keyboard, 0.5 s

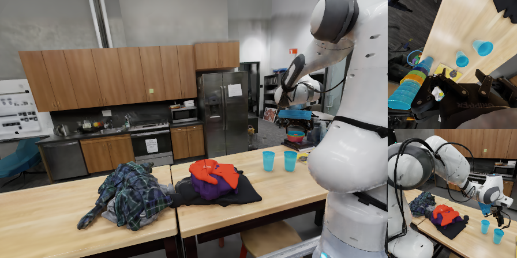R 550 306 833, 15 98 15, -69 -1 73, 88. Camera 566, -2 26 97, 100 9 0

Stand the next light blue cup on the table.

-
